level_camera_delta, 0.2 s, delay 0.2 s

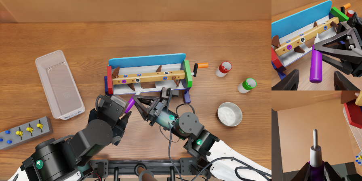R 6 622 189, -83 0 55, -9 99 -15, 18. L -38 570 138, 47 57 68, 84 -5 -54, 43. Camera 917, 1 94 33, 100 -1 0

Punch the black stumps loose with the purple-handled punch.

R500500500500500500485 L507530509496502507498
